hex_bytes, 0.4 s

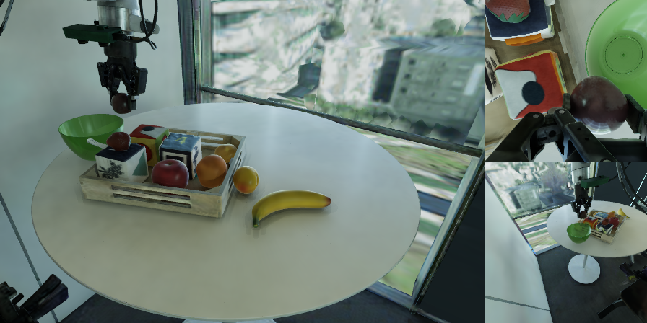R -290 261 730, -7 99 -15, -89 1 46, 55. Camera 398, 2 50 87, 100 -3 0

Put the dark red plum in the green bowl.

904A2BB1A80F82E80ED4B
